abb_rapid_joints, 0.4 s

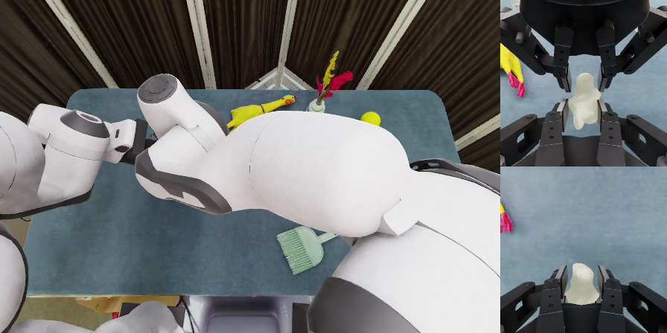R joints 25 23 20 -114 -11 135 91, 433 176 135, -1 0 -100, -100 -9 1, 36. L joints -10 6 25 -144 -58 121 99, 432 220 134, 6 -71 -70, -100 -8 -1, 32. Camera 154 4 835, 38 2 -93, 7 -100 1
T_ROB_R: MoveAbsJ [25.2,23.1,20.2,-113.7,-10.7,134.7,91.3], vmax, fine, tool0;
T_ROB_R: g_MoveTo 35.6;
T_ROB_L: MoveAbsJ [-9.7,5.8,24.6,-143.5,-58.4,121.0,99.2], vmax, fine, tool0;
T_ROB_L: g_MoveTo 32.2;

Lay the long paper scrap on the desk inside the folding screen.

T_ROB_R: MoveAbsJ [22.2,16.6,20.5,-118.6,-7.6,133.6,87.0], vmax, fine, tool0;
T_ROB_R: g_MoveTo 44.7;
T_ROB_L: MoveAbsJ [-9.6,6.1,24.7,-143.6,-58.1,121.2,99.4], vmax, fine, tool0;
T_ROB_L: g_MoveTo 0.0;
